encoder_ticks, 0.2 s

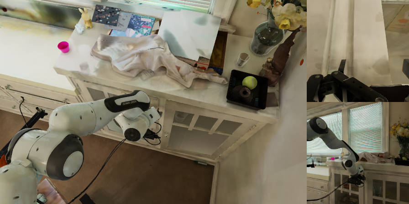R joints 32 56 -19 -89 134 161 -129, 739 188 -194, 64 32 -69, -46 89 -2, 88. Camera 385 -172 887, 32 31 -89, 69 -72 0
2411,2690,1833,1040,3573,3875,586,88

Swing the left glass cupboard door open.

2396,2707,1850,1067,3520,3897,645,88
